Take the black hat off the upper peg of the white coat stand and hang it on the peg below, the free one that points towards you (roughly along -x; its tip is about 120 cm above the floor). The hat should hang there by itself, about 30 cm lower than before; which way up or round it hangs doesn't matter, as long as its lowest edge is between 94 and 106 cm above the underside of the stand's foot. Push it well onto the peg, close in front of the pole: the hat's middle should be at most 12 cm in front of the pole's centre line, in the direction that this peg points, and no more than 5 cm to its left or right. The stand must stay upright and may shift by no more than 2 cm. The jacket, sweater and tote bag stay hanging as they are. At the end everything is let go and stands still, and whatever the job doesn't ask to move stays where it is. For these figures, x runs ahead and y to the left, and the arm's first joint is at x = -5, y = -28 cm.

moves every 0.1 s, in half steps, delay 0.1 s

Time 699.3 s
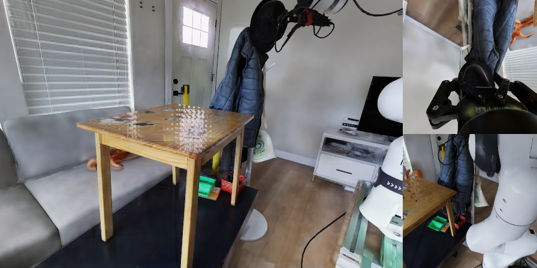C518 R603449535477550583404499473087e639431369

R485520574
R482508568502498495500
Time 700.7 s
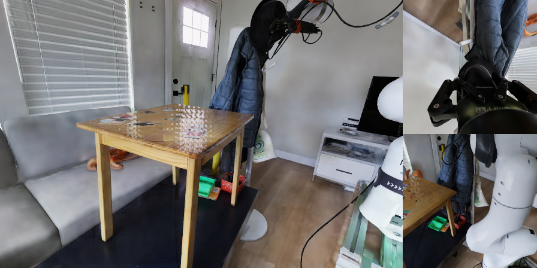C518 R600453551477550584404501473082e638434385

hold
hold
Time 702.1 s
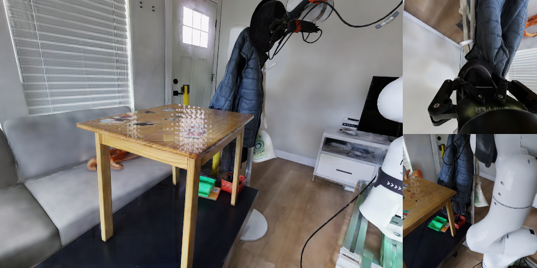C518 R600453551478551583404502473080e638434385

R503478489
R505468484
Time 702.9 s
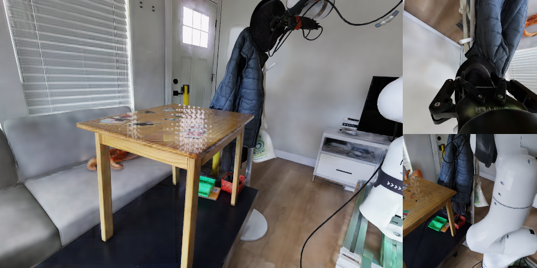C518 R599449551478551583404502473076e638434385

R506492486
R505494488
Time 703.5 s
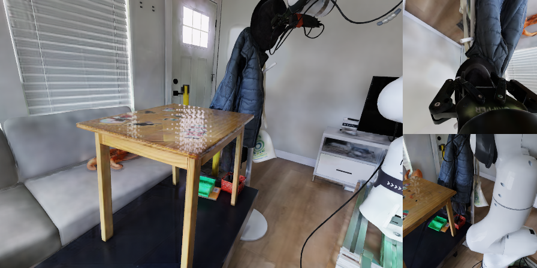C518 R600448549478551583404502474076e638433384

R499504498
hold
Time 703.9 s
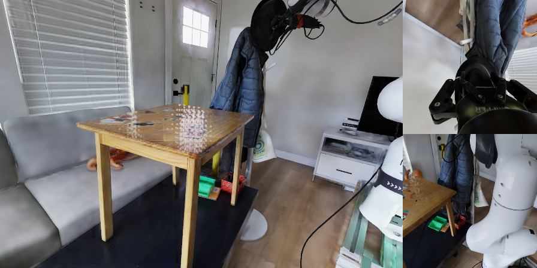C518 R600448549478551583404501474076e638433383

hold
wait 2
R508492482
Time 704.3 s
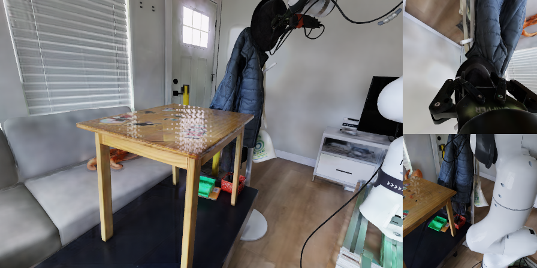C518 R600448549478551583404502473076e638433383

R519484460
R531478436
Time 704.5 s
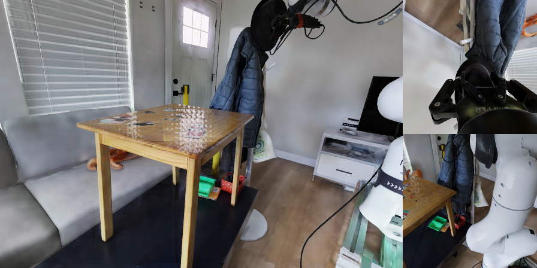C518 R600448548478551583404501473076e638433382

R539472416
R539476411
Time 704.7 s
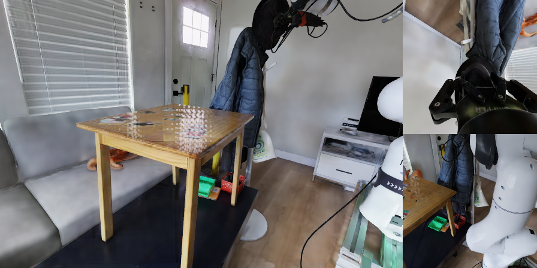C518 R603446545477550583404501473076e639432379

R547494409499496498490
R552512411499492498490
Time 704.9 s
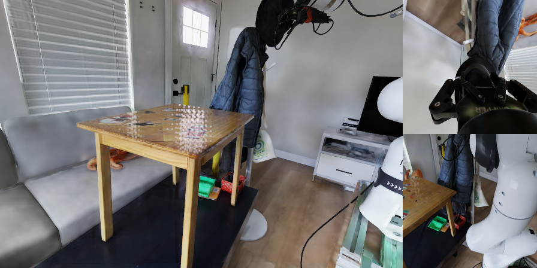C518 R606443539477549584404502473076e640431372

R552524423499490498490
R547548452499488498490
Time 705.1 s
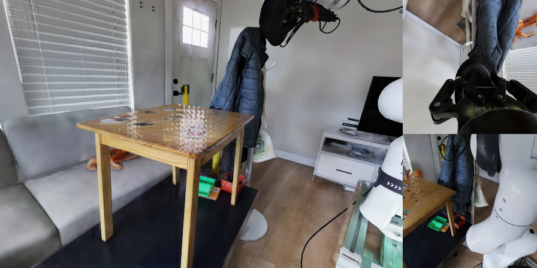C518 R610443533476549584404502471076e641431366

R540568481501484497490
R534582504504480498490
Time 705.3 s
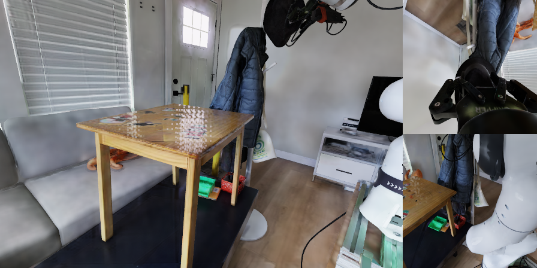C518 R614446529473549583405502469076e643431362

R533590523505480497490
R529588532505480497490
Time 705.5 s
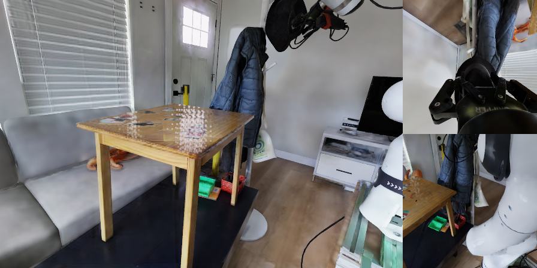C518 R617453529469549582407501464076e645431362

R526584540507480496490
R514556535506486494490
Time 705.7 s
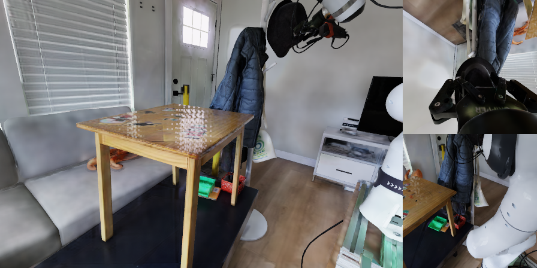C518 R620460530464548580409501459076e648431364

R514554538506486494490
R515554540506484494490
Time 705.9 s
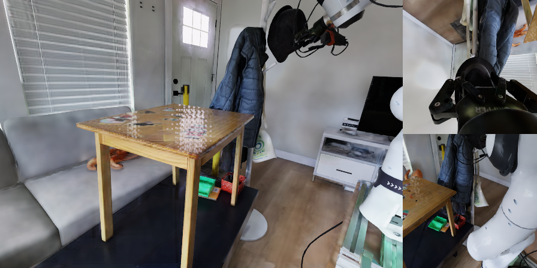C518 R622466532462548579411502455076e649431367

R517564545507482496490
R513546541505486497490
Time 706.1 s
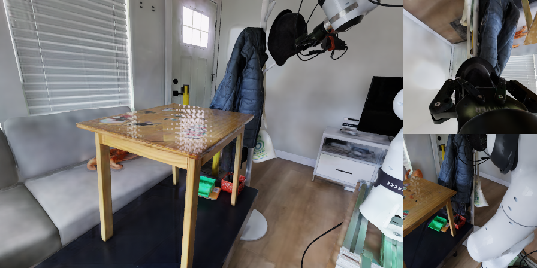C518 R624471533459547578412503452076e649431369

R515546544505484497490
R512546548507482496490
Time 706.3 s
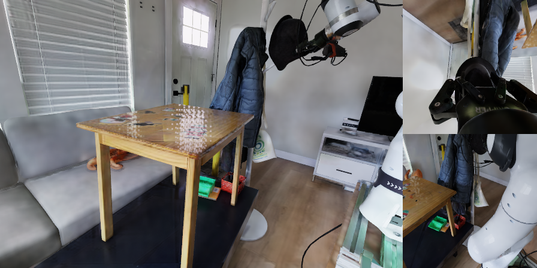C518 R627478535456546577414504449076e649432373

R517558552507478496490
R514542547504484495490
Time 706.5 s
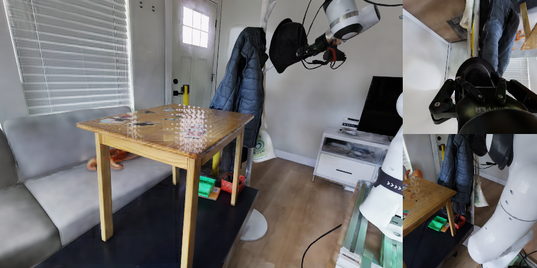C518 R628481536454545576416504446076e649432375

R516546551504484495490
R515550553506482494490
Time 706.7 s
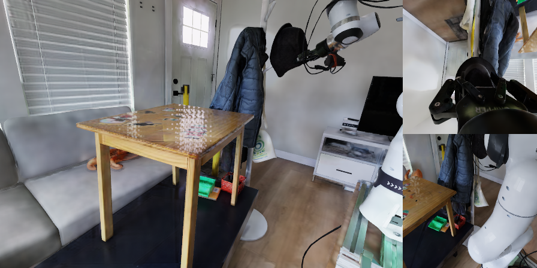C518 R630487538451545574418505443076e647432379

R521562557507478496490
R520548550505484497490
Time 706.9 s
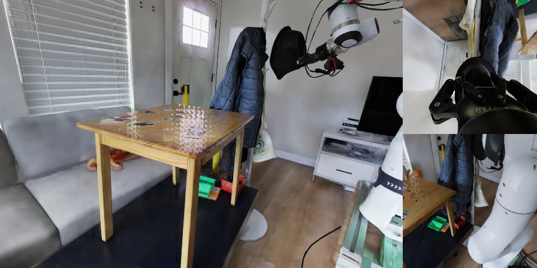C518 R631490540448544573420506440076e646433381

R526554552504484495490
R522558554504482495490
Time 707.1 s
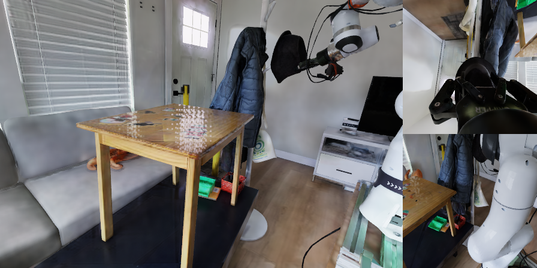C518 R633496542445544572423507437076e644434386

R524568557505478497490
R520554550505484497490
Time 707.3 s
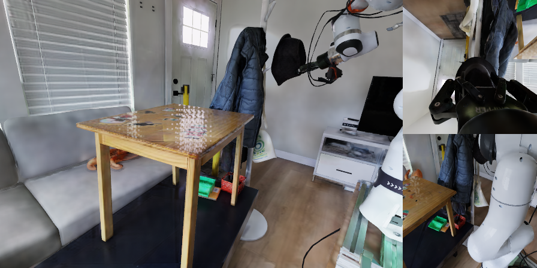C518 R634500543443543570425508434076e643435390

R517562557503482496490
R508566562503478496490
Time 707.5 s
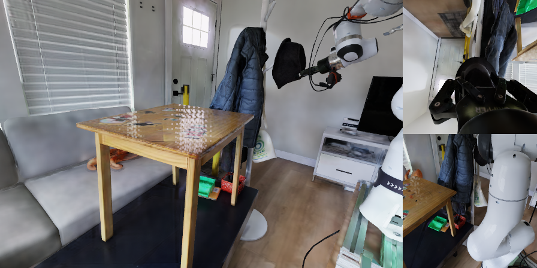C518 R637505546440542568428509431076e642437395

R504572566503474496490
R490574578501470493490
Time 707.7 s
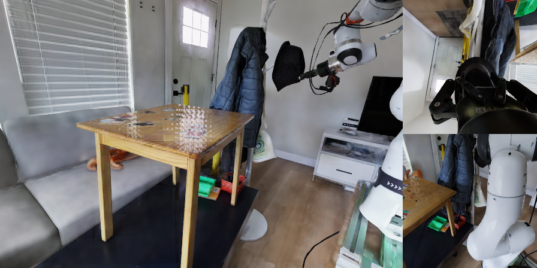C518 R637509548437542566431510428076e641439400

R471572586500468491490
R460558583498470492490
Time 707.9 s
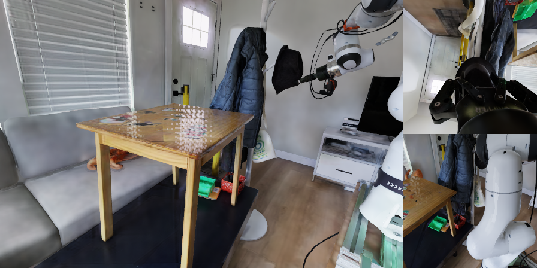C518 R637514551433542562436511424076e640443407

R448548577496472493490
R450540568495476496490
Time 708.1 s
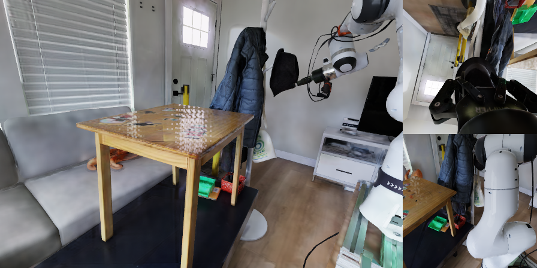C518 R634517556430543557442513420076e638447414

R454534559495478496490
R463530549494480497490
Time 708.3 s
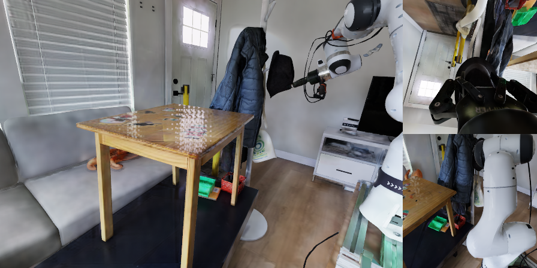C518 R630519560428544554446514417076e637451418

R476524536494486497490
R483524527492490498490
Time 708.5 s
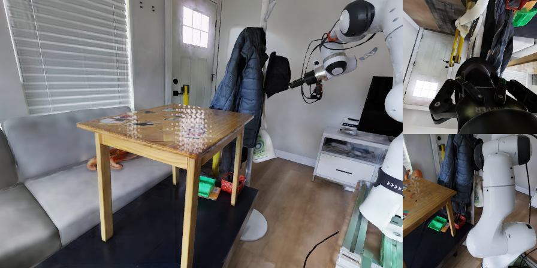C518 R627521563427544552449515415076e637454421

R484526520490492498490
R483526516491492500490
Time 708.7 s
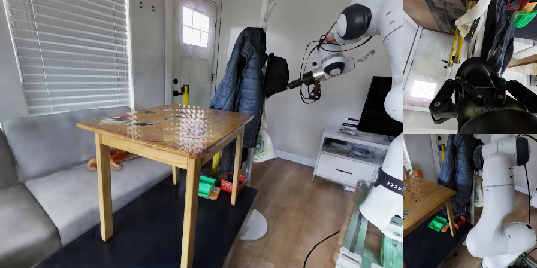C518 R626522565426544551451516415076e637456423

R482526514491494500490
R482526514491494500490
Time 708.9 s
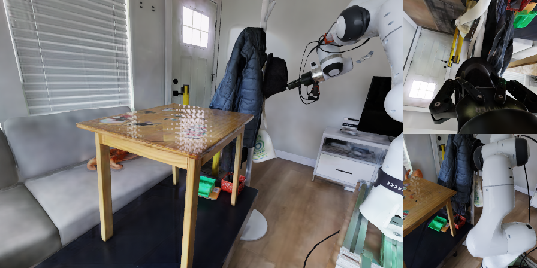C518 R625523565426545550451516414076e636456424

R482526514491494500490
R482526514491494500490
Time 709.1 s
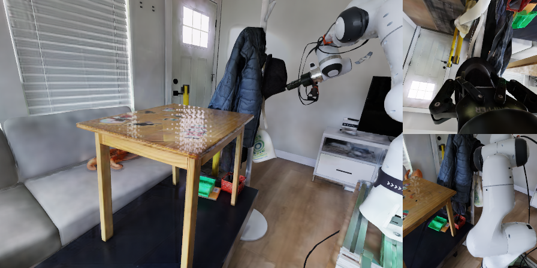C518 R624524566426545550452516414076e636457425

R486522512491496500490
R490518512491496500490
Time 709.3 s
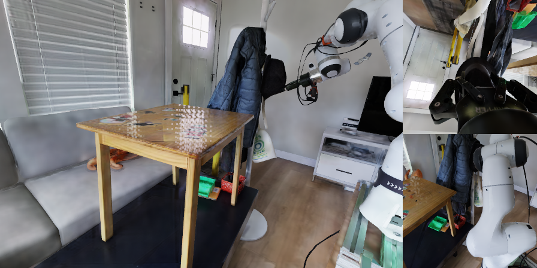C518 R623525566426545549452516413076e636458425

R494514510492496502490
R496512509492496502490
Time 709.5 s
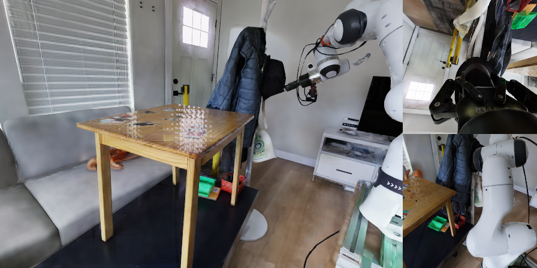C518 R623525566425545549453516413076e636458426

R497512506492496502490
R497512506492496502490
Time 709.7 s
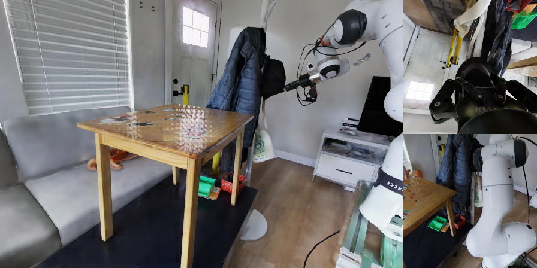C518 R623525567425545549453516413076e636459426

R496512505491496500490
R497510504493498499490
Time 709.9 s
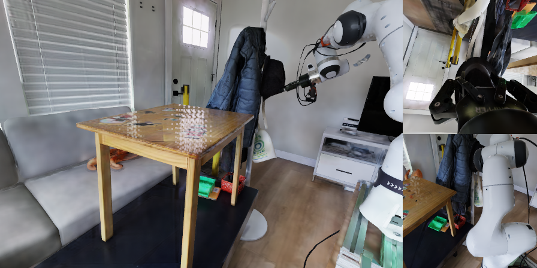C518 R623526567425545548453514413076e637459427

R498506501
hold
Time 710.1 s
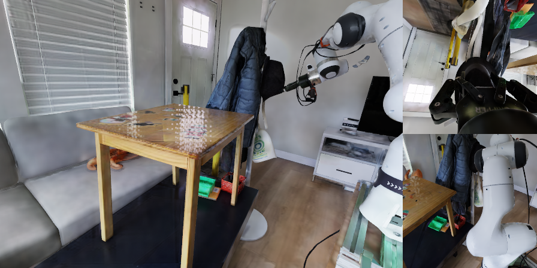C518 R623527567424546546454512412076e637460428

hold
hold
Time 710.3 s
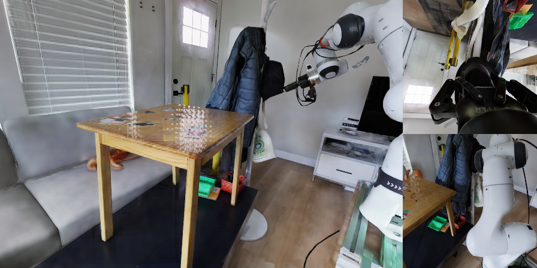C518 R622527568425547546454512412076e637461428

hold
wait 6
R501498497500500500514
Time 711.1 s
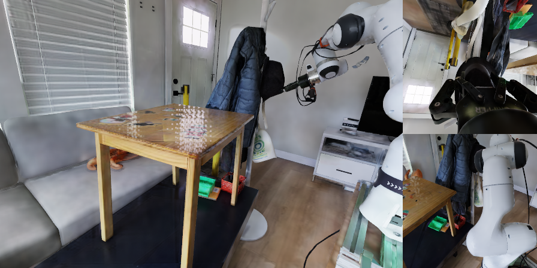C518 R622527568425547546454512412076e637461428

R501498497500500500511
R501498497500500500511
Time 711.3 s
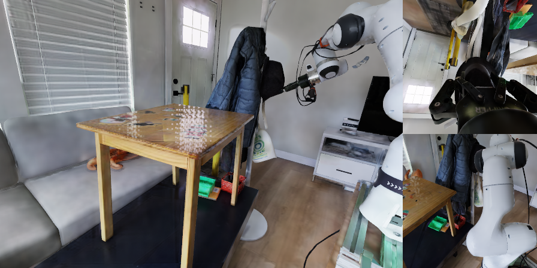C518 R622527568425547546454512412078e637461428

R501498497500500500507
R501500497
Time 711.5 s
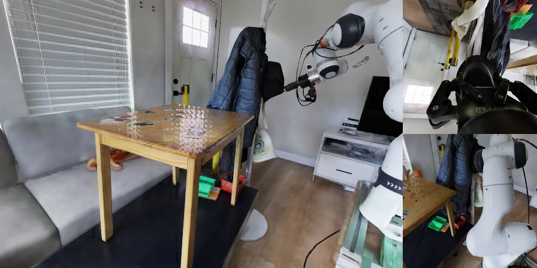C518 R622527568425547546454512412087e637461428

R500502496
R500504496
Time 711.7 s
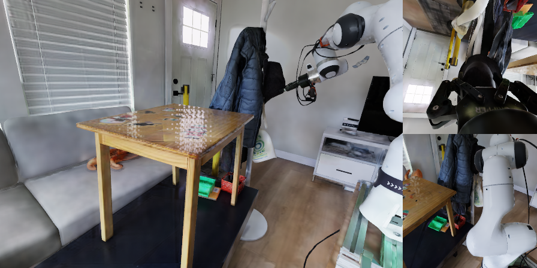C518 R622526568425547546454512412087e637461428

R500504496
R499504498
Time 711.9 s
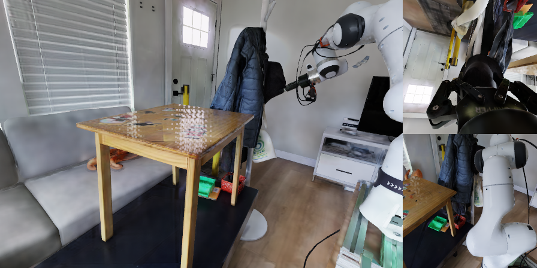C518 R623527568425547546454512412087e637461428

hold
hold
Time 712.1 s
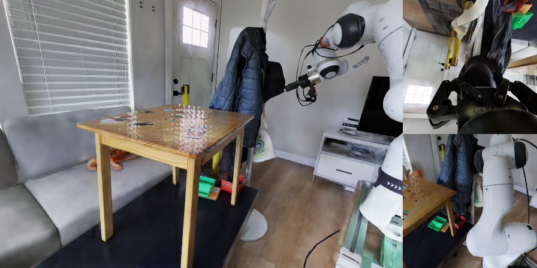C518 R623527567425547546454512412087e637461428

R516500492
R533500485
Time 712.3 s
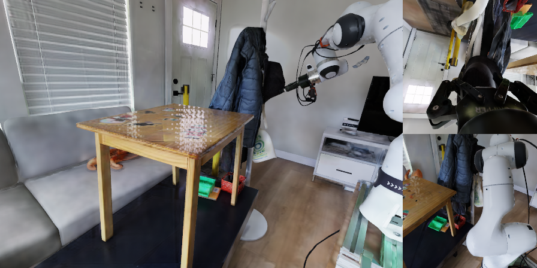C518 R623527567425547546454512412087e637461428

R551490473
R565478465503502501500
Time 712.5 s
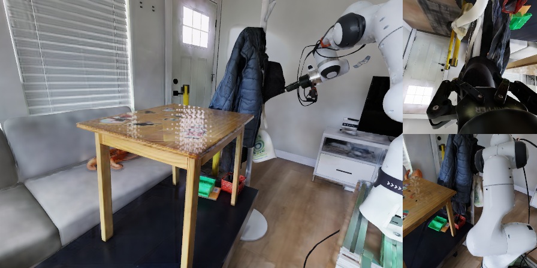C518 R625527566425547546454511412087e638460427

R568454457504504500500
R564434450504506500500
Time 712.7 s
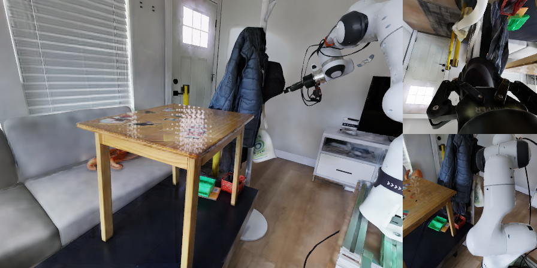C518 R630526564425547546453511412087e639458426

R552428449504506500500
R543428450503506501500
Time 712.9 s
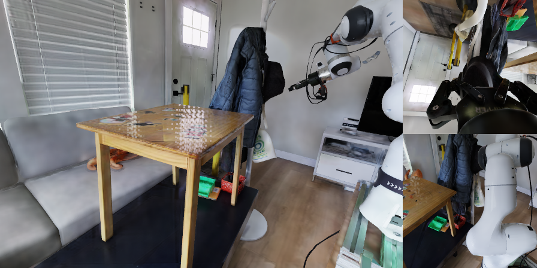C518 R635521561426547548451511413087e641455423

R526452463
R513474477
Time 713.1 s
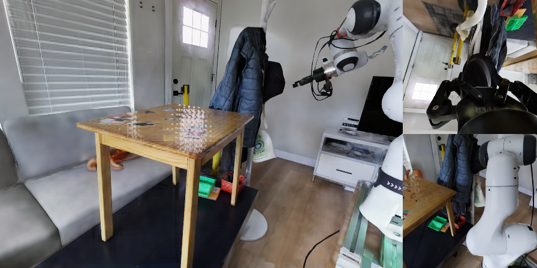C518 R639515557427547549450512414087e642451418

R503494489
R499504498
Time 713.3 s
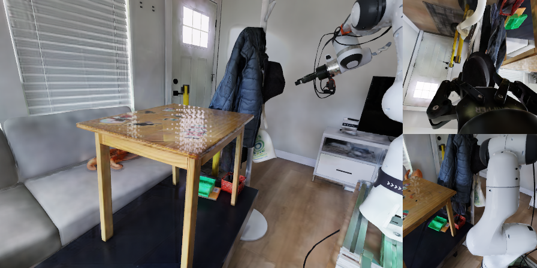C518 R640513556427546550450512414087e643449417

R498506501
R497502504
